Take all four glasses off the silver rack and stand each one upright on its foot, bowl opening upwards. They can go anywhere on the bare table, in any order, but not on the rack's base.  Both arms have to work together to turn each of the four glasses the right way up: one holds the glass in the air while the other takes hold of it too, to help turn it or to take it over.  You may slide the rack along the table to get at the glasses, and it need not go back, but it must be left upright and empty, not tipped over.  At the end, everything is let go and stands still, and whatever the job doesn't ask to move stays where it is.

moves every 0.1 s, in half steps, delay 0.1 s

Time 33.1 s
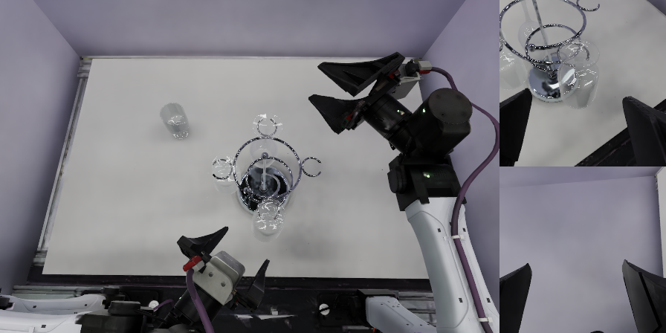C570 R535613334436501577499600498087 L503637267557523579582494443086

L496510500
L496504502
L497504499
L498504501
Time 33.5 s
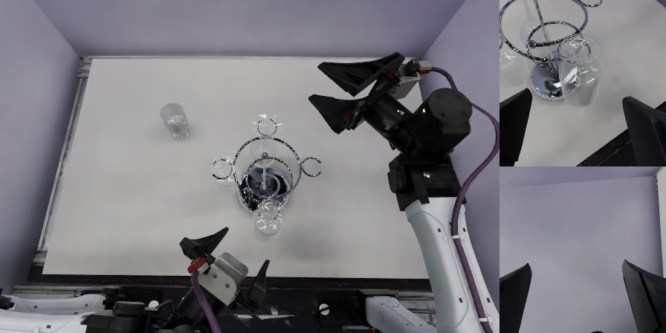C570 R535613334436501577499600498087 L503638267556523580582496443086

hold
hold
hold
hold
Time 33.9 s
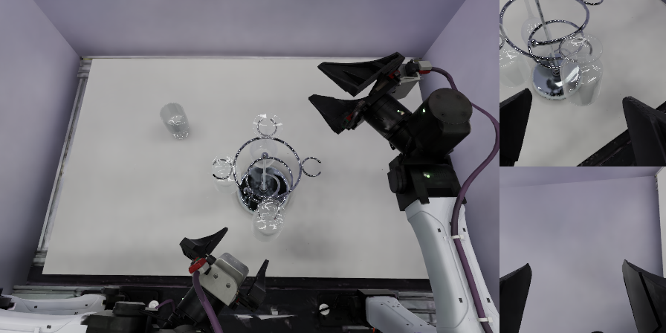C570 R535613334436501577499600498087 L503639267555524580582497443086

hold
L504516504
L509530509500496500500
L517556516501494497500
L526568521501490493500
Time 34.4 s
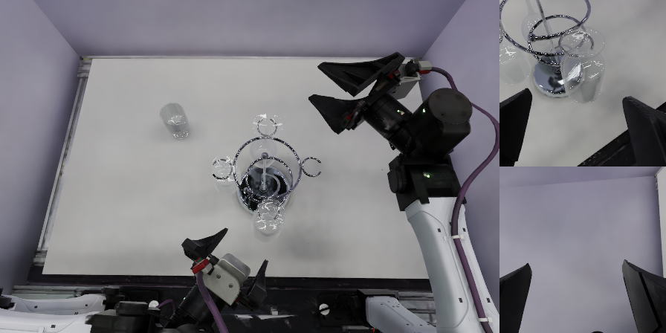C570 R535613334436501577499600498087 L503643267555525580582500443086

L522556522500490491500
L526548530500488487500
L530540534500486482500
L529538535500486482500
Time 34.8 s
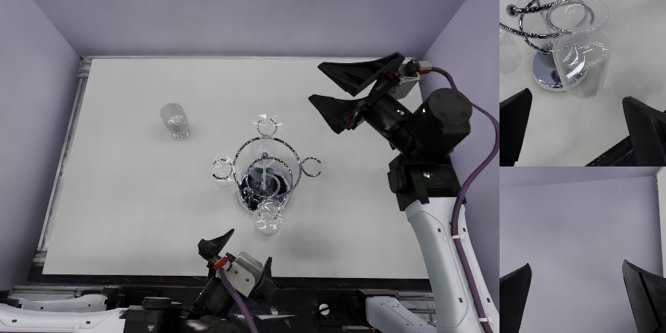C570 R535613334436501577499600498087 L505656269551527582584503446086

L532530542501486484500
L532512542500486482500
L531498545502486481500
L523492533501490484500
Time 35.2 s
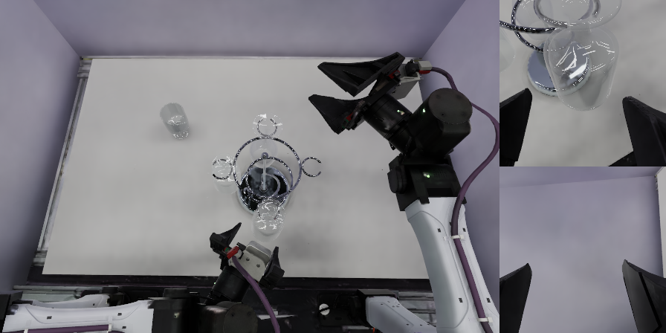C570 R535613334436501577499600498087 L509664274546526585588502452086

L521484530502492486500
L521476528502494486500
L521474528502492486500
L522472527501494488500
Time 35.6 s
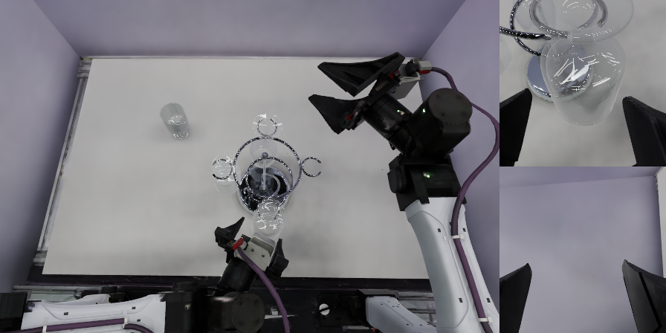C570 R535613334436501577499600498087 L511666278543525587589501455086

L524468526500494487500
L526464525502494486500
L524466526502494486500
L523468520502496486500
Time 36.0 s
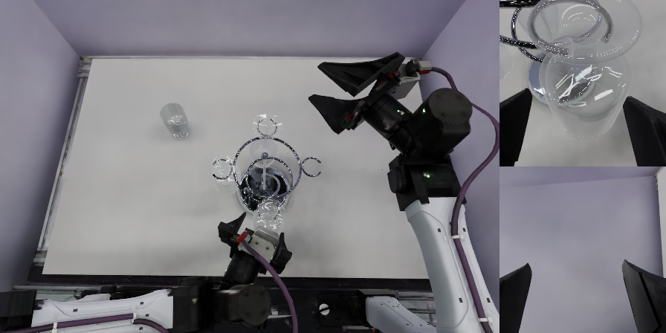C570 R535613334436501577499600498087 L512667281540525588591501458086

L519466515501498488500
L517464512502498486500
L516464510502500486500
L514466511501500488500
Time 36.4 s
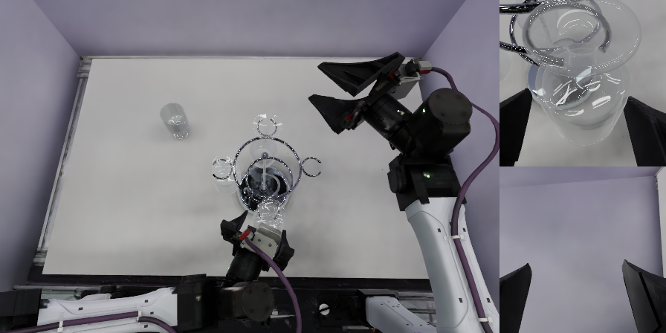C570 R535613334436501577499600498087 L513667282540525588591501459086

L513468509501500488500
L513470507501500488500
L511480504500500491500
L507490501
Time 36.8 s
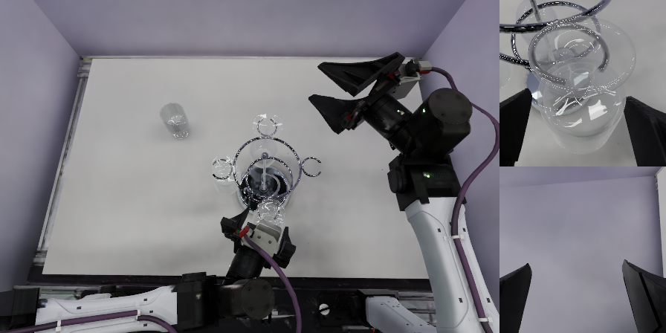C570 R535613334436501577499600498087 L514664283540523589592498460086

L504496500
L502500499
hold
hold
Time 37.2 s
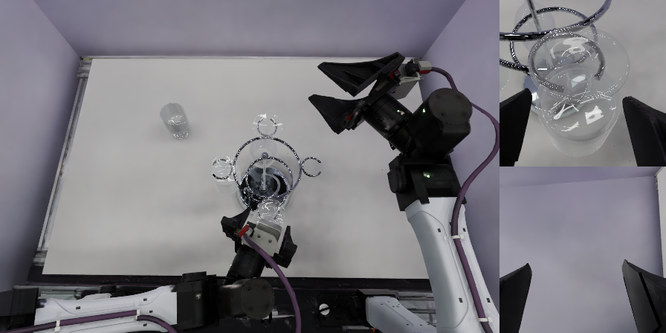C570 R535613334436501577499600498087 L515662283540522589591496460086

hold
L499502498500500500465
L499502498500500500465
L499502498500500500474
L498502501500500500483
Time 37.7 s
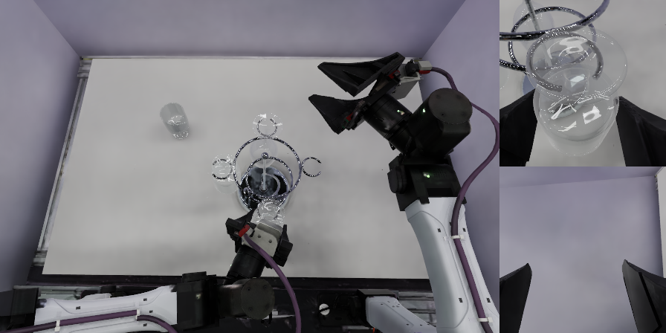C570 R535613334436501577499600498087 L515662283541523589591496459068

L498502501500500500483
L498502501500500500482
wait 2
L497494499
L497486499
L498484496
L499482494
L499482494
L499482494
L498484496
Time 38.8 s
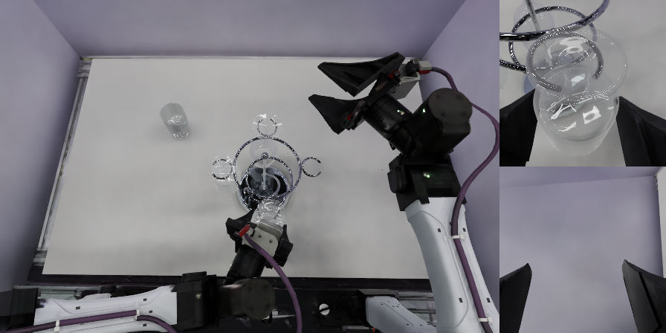C570 R535613334436501577499600498087 L515662283540523589591497459068

L498482496
L499482498
L499482498
L499484498
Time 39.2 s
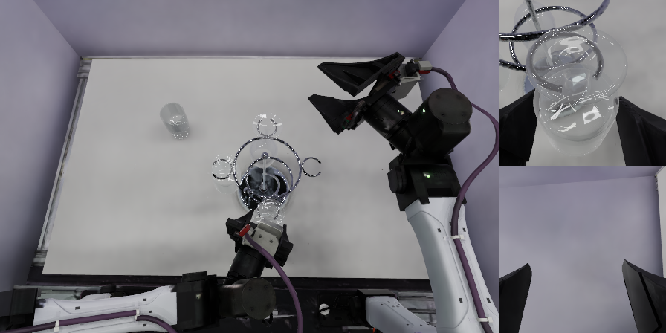C570 R535613334436501577499600498087 L515662283540523589591498459068

L501484497
L501484497
L501484497
L502486499
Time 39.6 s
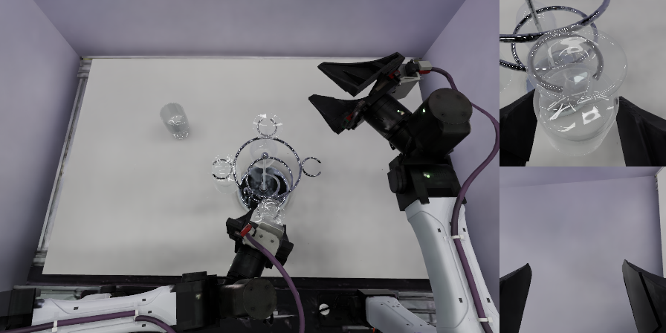C570 R535613334436501577499600498087 L514662283540524588591499459068

L502492499
hold
hold
hold
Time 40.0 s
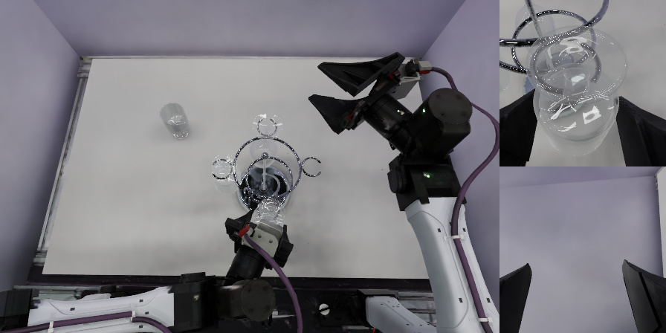C570 R535613334436501577499600498087 L515660283541523588591497459068

R498500501 L502498490
R497500499500502500500 L504496478
R495500498 L507496461500504500490
R495500498500506500500 L506500450499510503490
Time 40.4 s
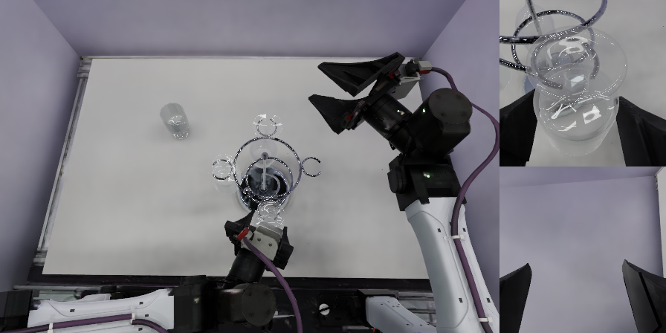C570 R535613334436501577499600498087 L515660281540522589591496460068

R494498496500506500500 L507500429499524503490
R491496496500508500500 L502496419499530503490
R494496496500508500500 L496496433499528503490
R495500498500508500500 L486486445497518499490
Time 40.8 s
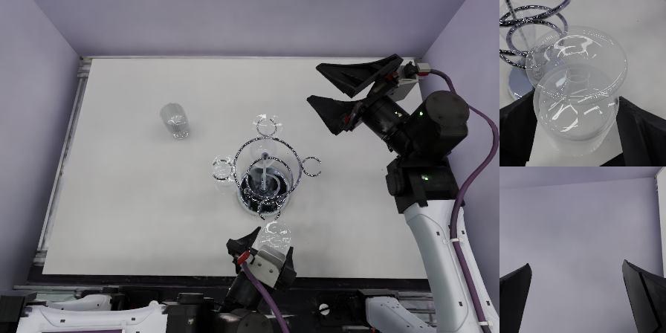C570 R534613334437501578499600498087 L517655270550520584587492451068

R495502498500508500500 L479480459495510498490
R495502498500508500500 L475468459494504496490
R496500500500508500500 L479470470495500498490
R495498498500508500500 L474450488492494488490
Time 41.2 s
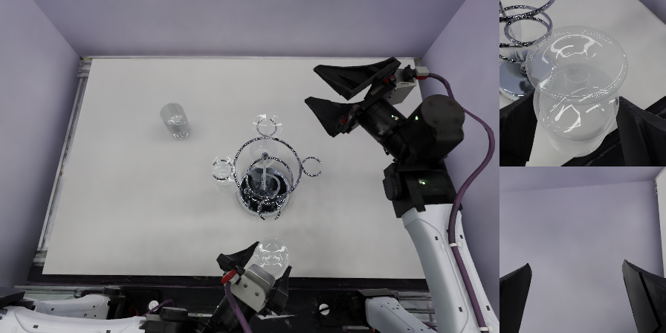C570 R533613333439501579499600498087 L515649262557519580582486445068

R493498499500510500500 L466444504489490483490
R490500498499510498500 L462444508488490481490
R489500496500512500500 L457440521487490473490
R490500498500514500500 L456442533485490470490
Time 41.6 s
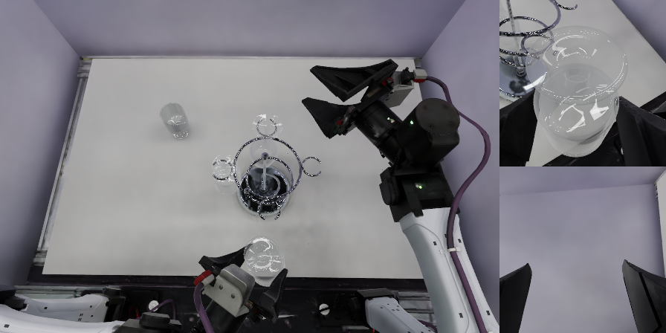C570 R532613332441501581499600498087 L511638261556516581582472449068

R493502499500514500500 L464462536487492478490
R491500500500514500500 L467468550487492478490
R491500500499514498500 L473474558486494476490
R491500500499514498500 L481484552485498479490
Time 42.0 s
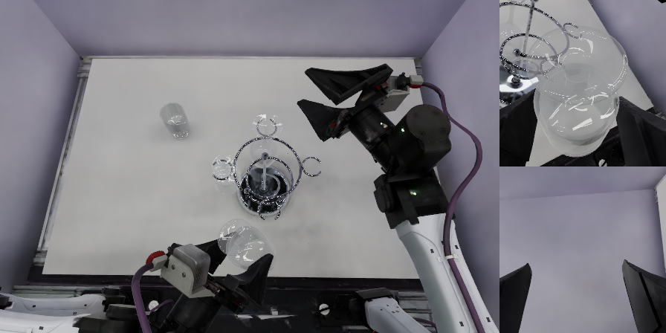C570 R530613331445501583499600498087 L504628267553511584578455457068

R491500500499514498500 L481484556485500474490
R491502500500516500500 L487486558484504472490
R491502500500516500500 L492490560485506474490
R489504501500516500500 L494494564484506472490
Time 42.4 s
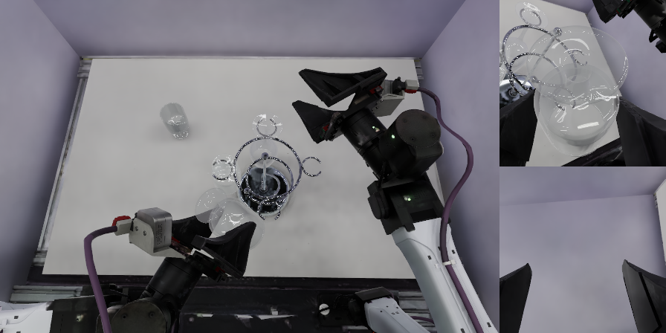C570 R527613331448501586499600498087 L497621278548509587573441466068

R490500503502516499500 L500496563486508471490
R488498504502516499500 L502498566485510470490
R488498504502514499500 L501498569485510470490
R486496503502514499500 L502498571486512467490
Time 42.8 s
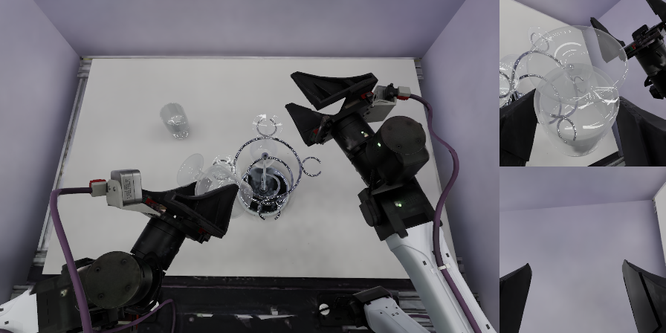C570 R524614330452502588499600498087 L491618291544507590565428474068

R486496503502516499500 L504496570485514465490
R491496504502514499500 L514498547488516472490
R491496504502512499500 L518500549489516474490
R492496506502512499500 L520500557490516471490
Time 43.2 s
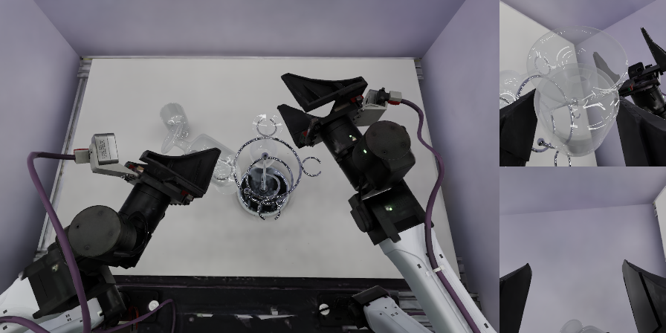C570 R521614330456502590499600498087 L486616303541506591554418481068

R486496507502512499500 L513496574488514468490
R485496505502510499500 L508492565493510472490
R487496509502510499500 L510484560494512470490
R486496512502510499500 L511474562496514466490
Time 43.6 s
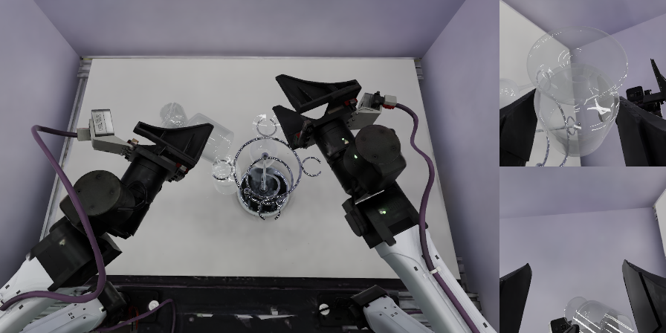C570 R518614329459502591499600498087 L483618314540508591545412488068

R482496513502510499500 L506468575496512464490
R482496513502508499500 L504470565498510470490
R483494515502508499500 L505474564498512470490
R481488516504508500500 L505474564497512468490
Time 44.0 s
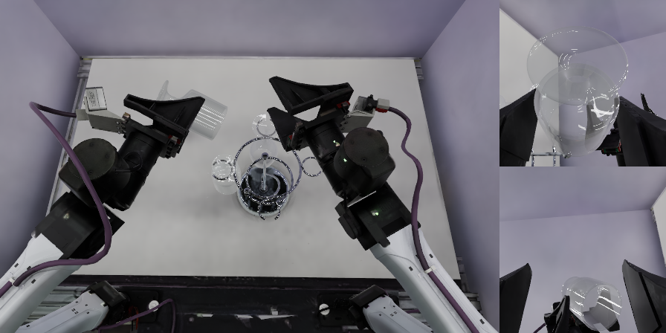C570 R516615329461503592500600497087 L480617325538508592534406494068

R479484515504508500500 L499470579498510465490
R480480514505506502500 L498474568499508471490
R481472516507506501500 L512476568498510470490
R481468516508506503500 L521474570499510467490
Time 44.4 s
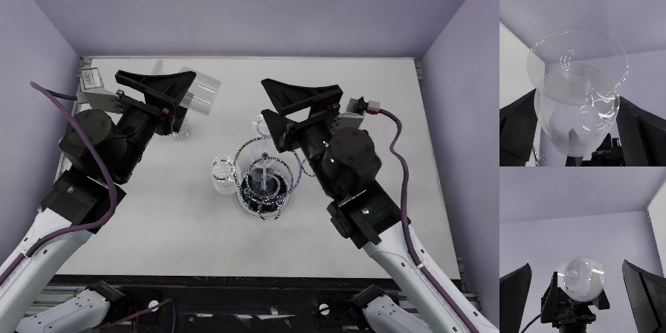C570 R513618329462505592501600495087 L477616337537507593522402499068

R477468516508506503500 L522470580499508462490
R480472514508504503500 L517478565501508470490
R484472513508504503500 L530482538502508477490
R487470513508504503500 L546478511504510485490
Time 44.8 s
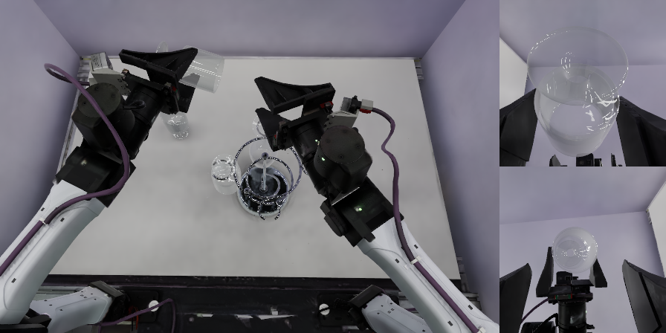C570 R510618330463506593502600494087 L479615347536506593509400503068

R486466512509504504500 L555472502507510487490
R484466513509504504500 L554474500508508489490
R486470512508504503500 L545486504507506492490
R488470513508504503500 L534492510506502495490
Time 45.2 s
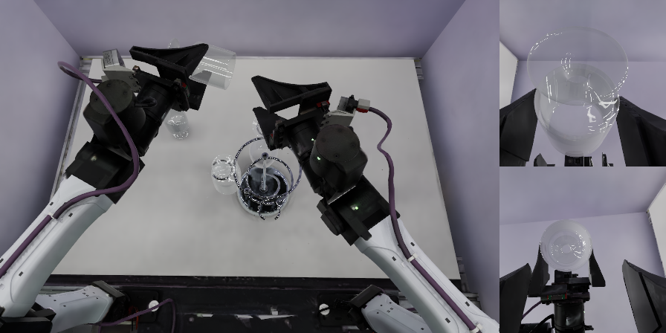C570 R509617331463506593502600495087 L485613347539505592504400503068

R490470512508504503500 L530492510506502495490
R492470511509502504500 L529488508506502495490
R489470510508502503500 L530486505506504495490
R489470510508502503500 L528486506506504495490
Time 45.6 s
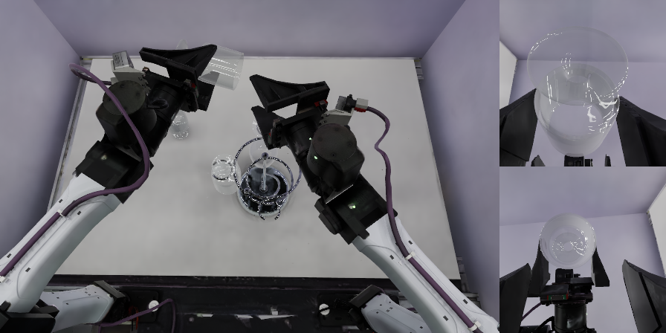C570 R508617331464506593502600495087 L488614347538505592503400504068

R489472510508502503500 L524488508506504495490
R491474509508502503500 L520492508506504495490
R491474509508502503500 L515494508505504497490
R493474508508502503500 L513492507505506497490
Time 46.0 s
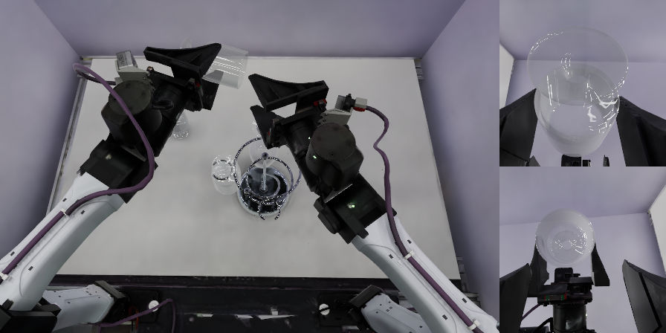C570 R508617331464505593502600495087 L490613347538505592503400504068

R493474508508502503500 L514492506507506496490
R495476507508502503500 L514492506507506496490
R497482504505502502500 L513494504505506497490
R499488503 L510496502504506498490
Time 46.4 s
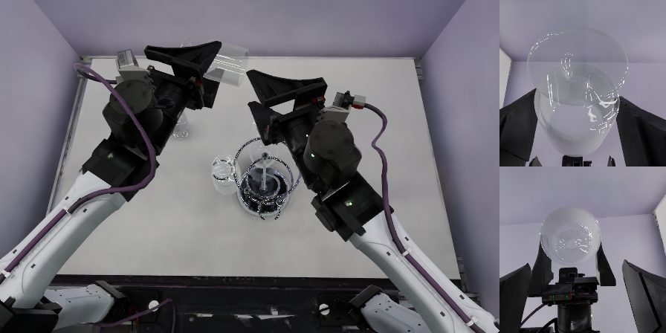C570 R507615332464503593500600497087 L490613348538503593502400503068

R500496500 L508494498
L504492496
R500506500 L501494497
R500506500
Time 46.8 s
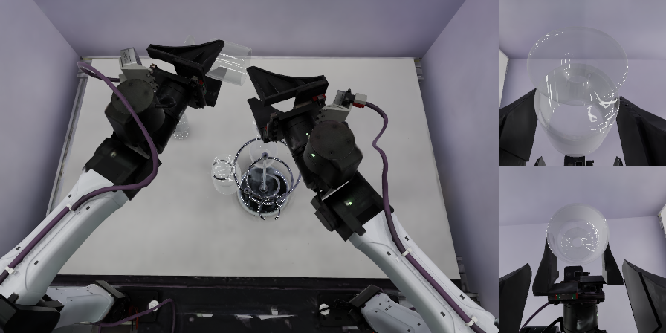C570 R507613332465501594499600499087 L492612348540501592501400501068

R500506500
R500506500
R500506500
R498506501
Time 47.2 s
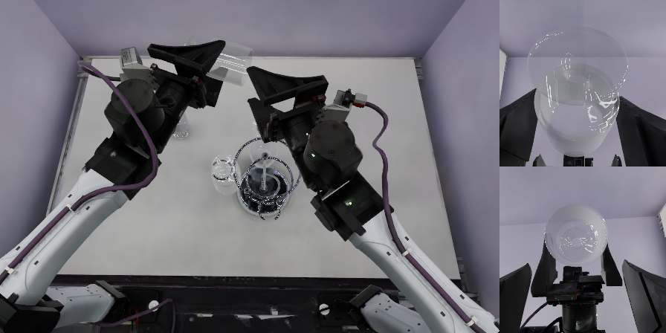C570 R507613333465501594500600499087 L492612348541501591501400501068

R492504511
R487502522
R479500538
R478494540
R481490538
R490488525
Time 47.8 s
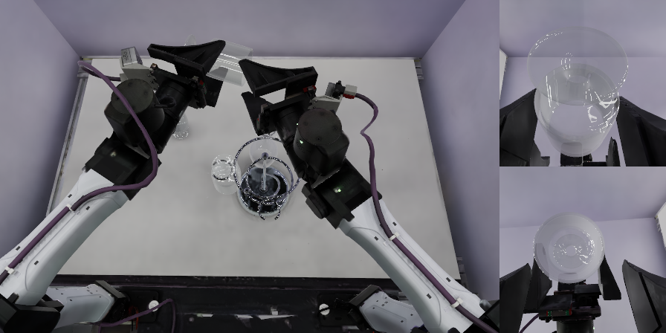C570 R503615338465503594501600497087 L492612348541501591501400501068

R494486519
R493486517
R491486518
R492490520
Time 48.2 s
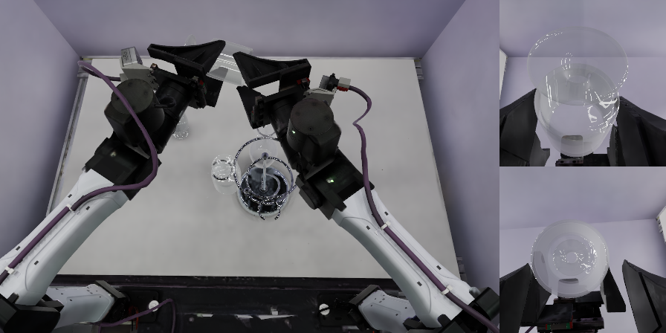C570 R501614341465503594501600497087 L492612348541501591501400501068

R493492517
R495488516
R493486517
R497488513503500501493
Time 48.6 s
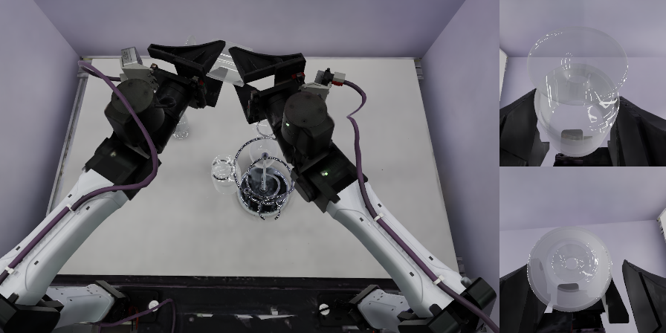C570 R499614344465503594501600497087 L492612348541501591501400501068

R499492507503500501493
R502494504502500499495
R504492503
R504492503
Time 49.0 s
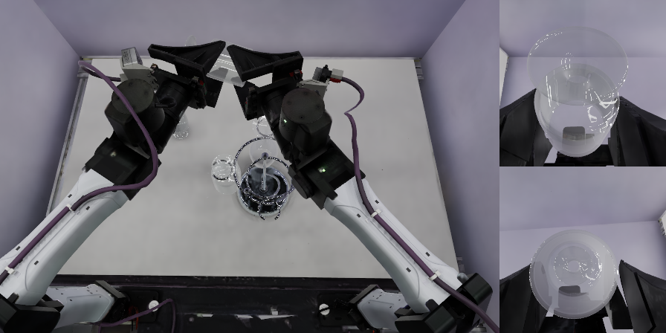C570 R499614345465503594501600498080 L492612348541502591501400501068

R504492503
R503494501501500502470
R503496501501500502470
R503498501500500500478
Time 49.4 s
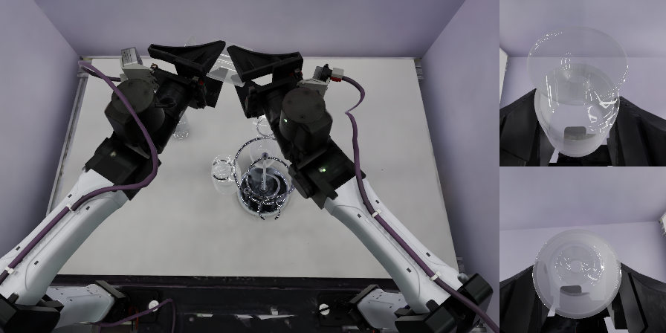C570 R499613345465502594501600498072 L492612348541502591501400501068

R503496501501500502482
R503496501501500502481
R503498501501500502481
R503498501
R504496503
R504498503
R503498501
hold
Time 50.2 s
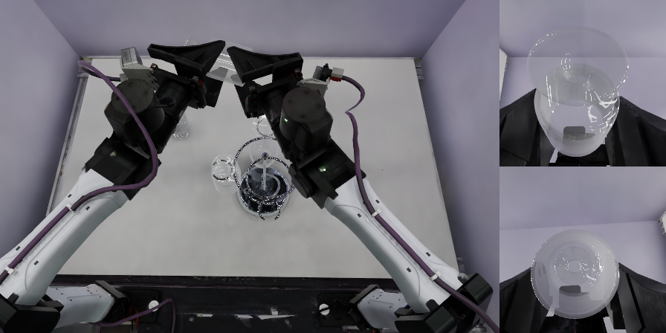C570 R499613345464502593501600498069 L492612348541501591501400501068

hold
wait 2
L500500500500500500518
L500500500500500500518
L500500500500500500517
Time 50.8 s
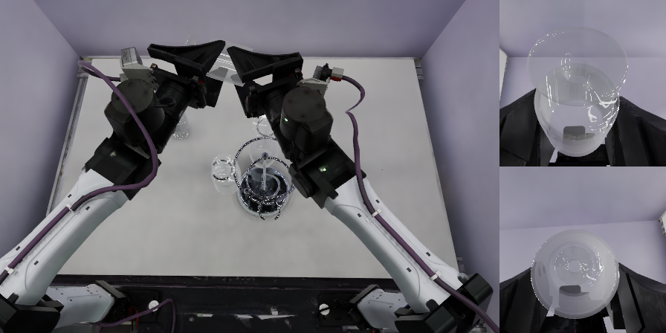C570 R499613345465502593501600498069 L492612348541501591501400501076

R497498499
R494498496 L502508504
R496496496 L504508503
R496496497 L504508503
R521498492 L490508485
R547498486 L479508468
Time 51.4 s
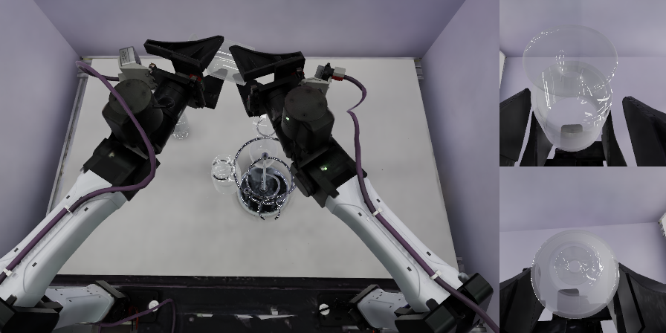C570 R500613345465502594501600498069 L492611347541500591500400500085

R560510490499498494490 L464512442503502505500
R571516494499498485490 L454516422504504509500
R566516498499496480490 L453512420509506509500
R537538506500488469490 L465526430516512519500
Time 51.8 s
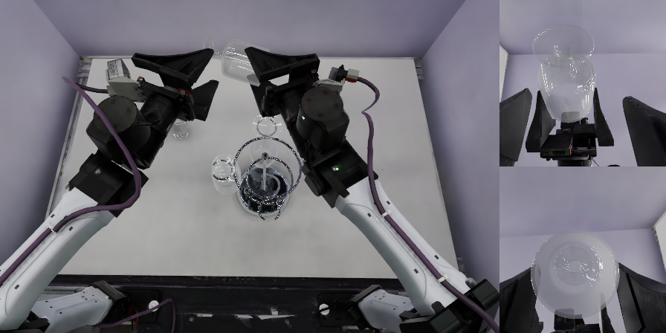C570 R508616347468503595503600497069 L486610339541499591501400499086

R513554512497482459490 L479550445520518530500
R498544505498482465490 L493564472513516531500
R496562515495482458490 L503568479515520535500
R502572526494482452490 L507562479522522536500
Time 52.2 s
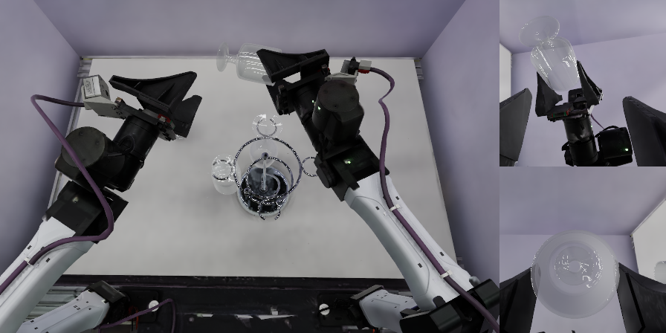C570 R513622350465508593518598498069 L481610330545493589508401488086

R512574532495482445490 L504566471527526540500
R520570535496482444490 L502562468530528543500
R523558529498480443490 L503554465535530543500
R525552523500478442490 L504554462536530545500
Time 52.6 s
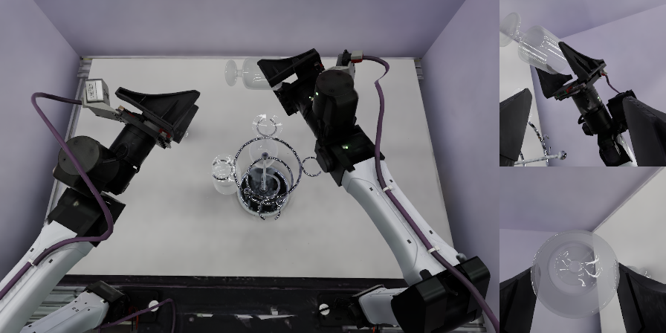C570 R516635356464521591541591495069 L480616327554490584522406475086

R527550522500478442490 L504558460536532545500
R530554521500478442490 L504562460536532545500
R532558520497478441490 L504564460535532543500
R536560518495478440490 L503566461533530544500
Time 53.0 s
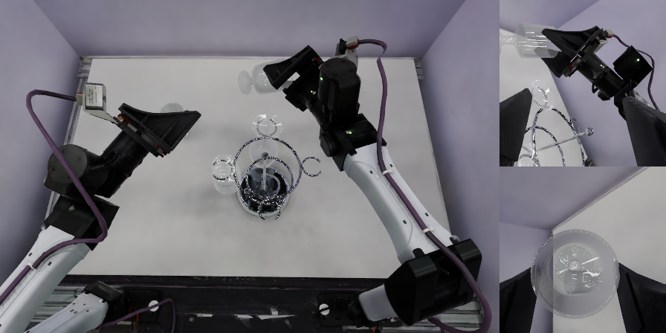C570 R521644361464531588563578499069 L478620323565487575534417456086

R538558517495478440490 L503566461533530544500
R541556515496478442490 L500566460533530544500
R544556512496478442490 L500568460533530544500
R547558513495478440490 L500572460533530544500
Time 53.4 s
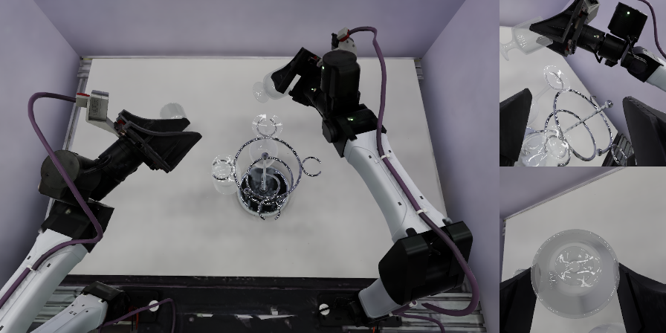C570 R528654366468542585581558503069 L477625318576487564541433438086

R547556513495478440490 L500574460531530545500
R550554515496480439490 L497574459531530545500
R554554513496482439490 L496576460530530546500
R558554513496482439490 L494584461527530545500
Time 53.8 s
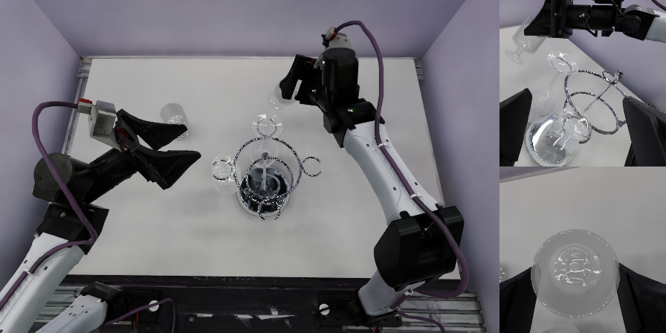C570 R534664369472551581593535510069 L477628313584490553544456422086

R555562513496486446490 L495588462521528543500
R551570513496488453490 L495590467515524539500
R545574509497490459490 L496586469511522535500
R533584504498492470490 L496584470508520534500
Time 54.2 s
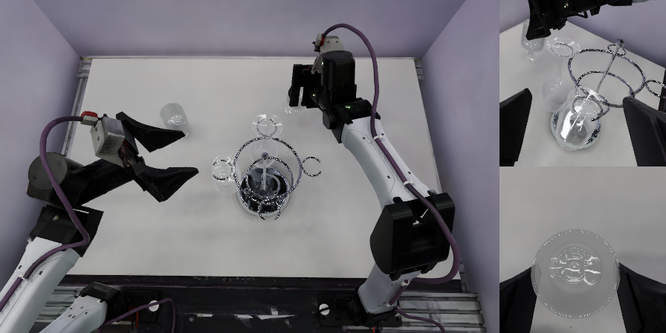C570 R541673371479557579598513516069 L475632309590496543541478411086

R524592499497494477490 L496582473504518531500
R517590498497496486490 L496578473504518530500
R513576500499498489490 L495570476501516524500
R511544504501498493490 L502570481499514521500
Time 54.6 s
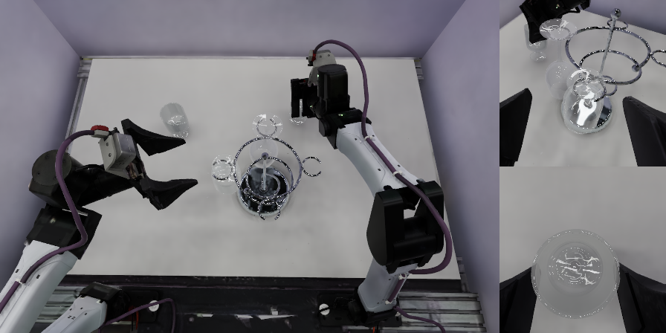C570 R544687371482561577598504519069 L475637306593504537537492407086

R509516504504500494490 L511568486497512517500
R510514497499500494490 L514570488495510516500
R511514495497500495490 L517572489491510513500
R510516493496500496490 L518576491488508513500
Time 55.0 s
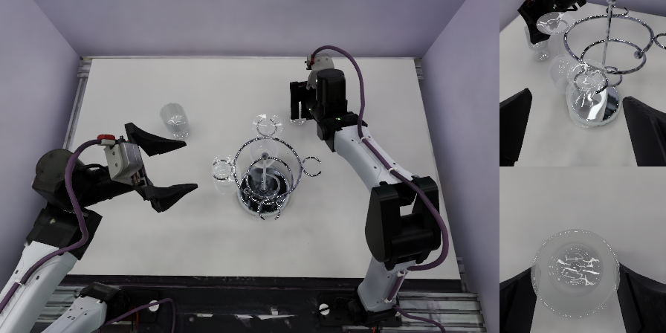C570 R544689372482558579598503520069 L475640305594507534534501406086

R509514491496500496490 L515578495486506512500
R509514491496500496490 L513578496486504512500
R507514492494500496490 L512574496487504511500
R507514492494500496490 L512570496487504511500
